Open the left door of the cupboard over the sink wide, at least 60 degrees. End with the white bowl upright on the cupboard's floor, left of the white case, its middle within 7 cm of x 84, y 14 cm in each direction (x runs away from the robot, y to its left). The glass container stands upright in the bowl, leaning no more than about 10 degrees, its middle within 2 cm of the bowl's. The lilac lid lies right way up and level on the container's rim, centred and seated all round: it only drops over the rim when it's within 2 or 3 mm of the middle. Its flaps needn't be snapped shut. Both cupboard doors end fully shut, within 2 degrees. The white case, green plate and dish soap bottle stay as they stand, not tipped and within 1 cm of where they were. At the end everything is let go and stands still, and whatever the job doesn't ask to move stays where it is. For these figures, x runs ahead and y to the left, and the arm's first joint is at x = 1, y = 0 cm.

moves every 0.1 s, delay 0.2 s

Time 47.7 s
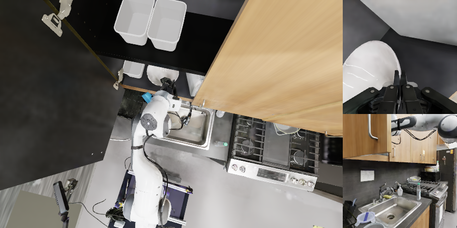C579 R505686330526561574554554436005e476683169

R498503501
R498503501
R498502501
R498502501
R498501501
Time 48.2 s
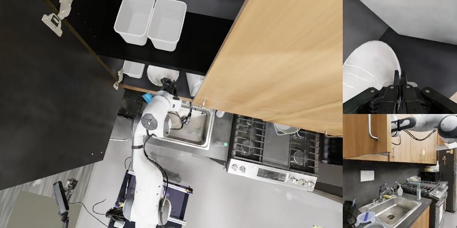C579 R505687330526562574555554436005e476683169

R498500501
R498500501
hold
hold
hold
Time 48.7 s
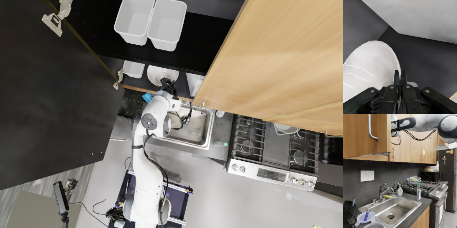C579 R505688330526562574555554436005e476683169

hold
hold
R500500500500500501528
R500500500500500501528
R500501500499500501525
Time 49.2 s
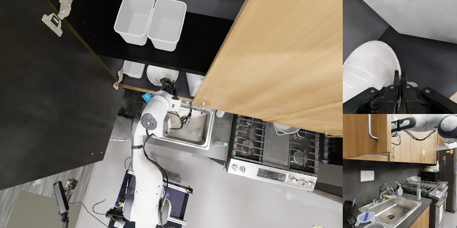C579 R505687330526562574555554436005e476683169

R501504499498500501516
R501506499498500501506
R501506499
R501506499
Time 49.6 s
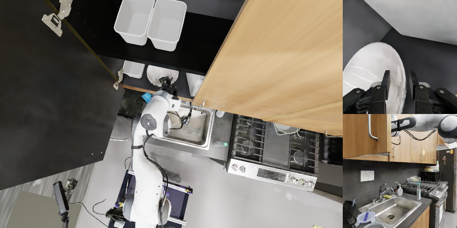C579 R505686330526560575555554437032e476683169

R501506499
R501505499
R501503500
hold
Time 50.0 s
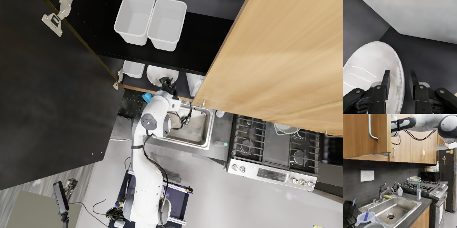C579 R505687330526561575555554437032e476683169

hold
R504487492499500498500
R509474484499500497500
R508464470498500495510
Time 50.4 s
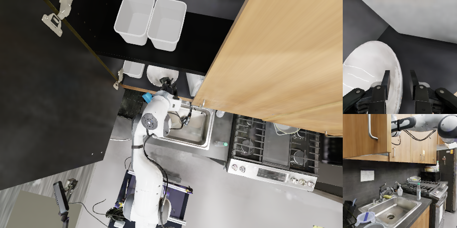C579 R505688330525562574555554436032e476683169

R505460458498500494510
R496469450498500494507
R489481446498500494500
R482494444497500494500
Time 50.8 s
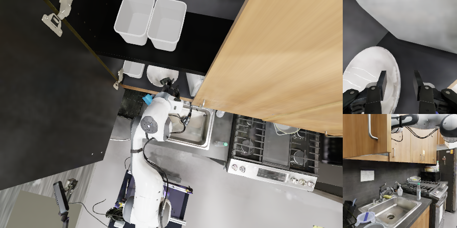C579 R507679324527562573557551436042e476682165

R483502454498500496500
R482510454498501496500
R482516453498501496500
R480521449498502495500
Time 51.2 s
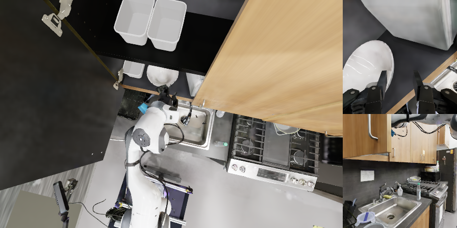C579 R504674312530562572561546435042e476679154

R483517457499502496500
R484525461500502496500
R485533465500501496500
R484541468500501496500
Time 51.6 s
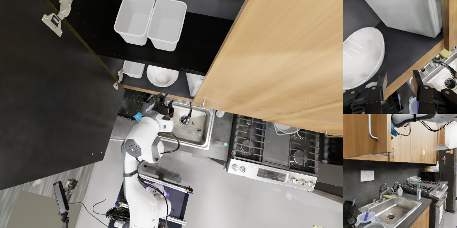C579 R499678302533563571563541434042e476677143

R487534475501501497500
R487535479502500496500
R488537482502500496500
R488542483502500495500
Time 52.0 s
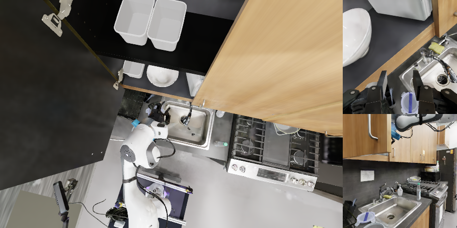C579 R495688295535564568564536432042e476677135

R490534486503500496500
R490535486503500496500
R490536485503500496500
R489540484503500496500
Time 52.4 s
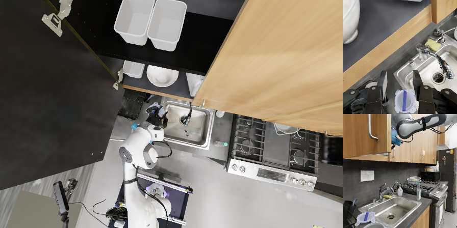C579 R492700292538564567566532432042e475677131

R490532486504500497500
R489533485503500497500
R489535485503500496500
R487539484503499496500
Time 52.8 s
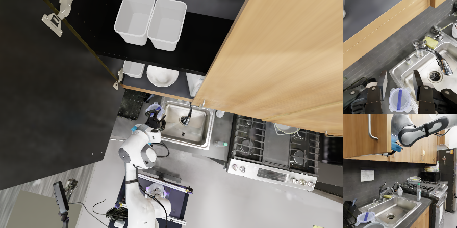C579 R489712289540564566567529431042e474677128

R489532486504499497500
R489534486503499497500
R489535485503499496500
R487539485503499496500
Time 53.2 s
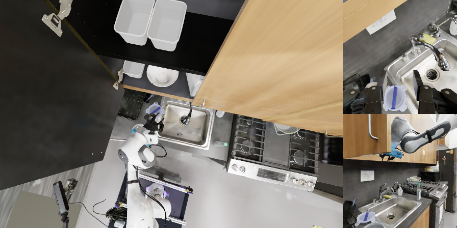C579 R487722286542563565568525431042e473677127

R488532487503499497500
R487533487503499497500
R487534487503498497500
R486539486503498497500
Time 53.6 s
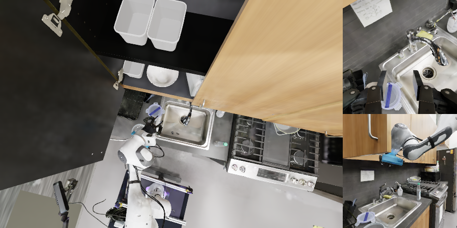C579 R484734283546562564569521430042e471677127

R488532488503498498500
R487534489503498498500e488501498
R486536489502498497500e488501501
R484542489502498497500
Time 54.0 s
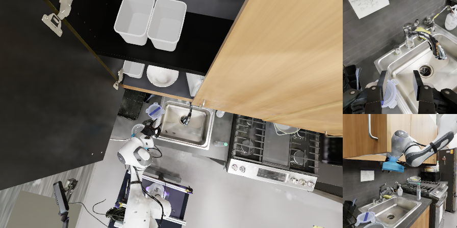C579 R481745280548561563569518430042e469678127

R486536491502498498500
R485538492502498499500
R485539492501498498500
R484544491501498498500
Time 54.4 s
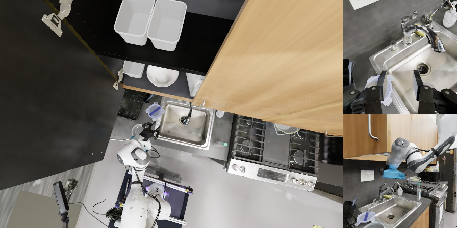C579 R478755276551559563570514430042e467678128

R486537493
R486537492501499498500
R485538491501499497500
R483542490501499496500
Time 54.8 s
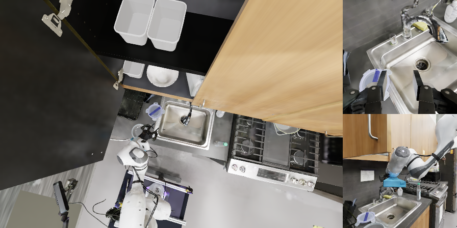C579 R474767274551558563571512431042e466677132

R485536492501499497500
R484537492501498498500
R482538492
R479542490501497499500
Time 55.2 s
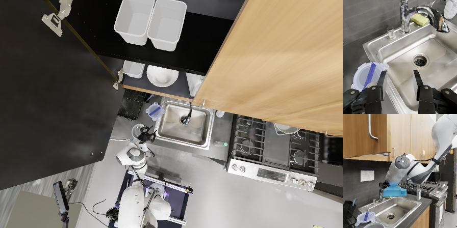C579 R471777271553557562572508431042e465677136

R482535492
R479536491501497500500
R477537491502497500500
R473541490502496501500
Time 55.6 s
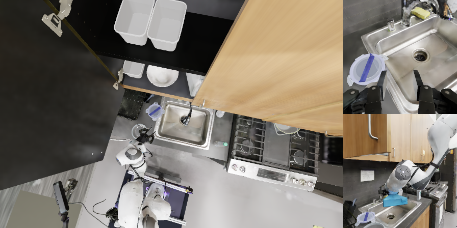C579 R466788268554557562573506432042e465677144

R476535491502497501500
R475536491502496501500
R473537491502496501500
R470539491503496501500
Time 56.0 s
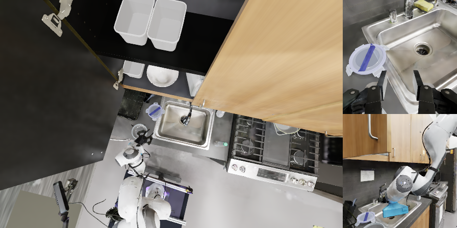C579 R461798266553556563574505433042e465678151

R473534492502496502500
R475531494502496502500
R477527496502496502500
R479523498502497502500
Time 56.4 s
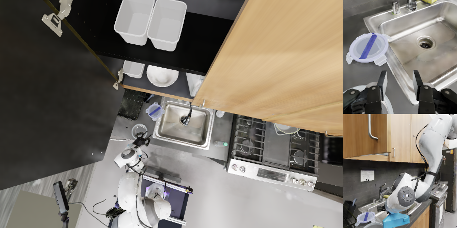C579 R456807263552556565576505435042e465680158

R480521498502497502500
R481518499502497502500
R483515499502497502500
R485513500502497502500
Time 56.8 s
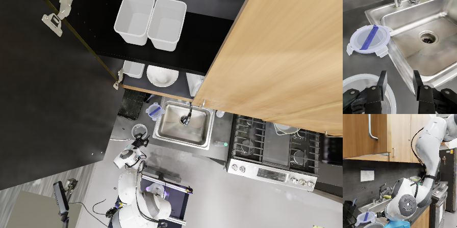C579 R451814261551556565577504436042e465682165

R486512500503497502500
R486511499503497502500
R486511499502497502500
R487510499502497502500
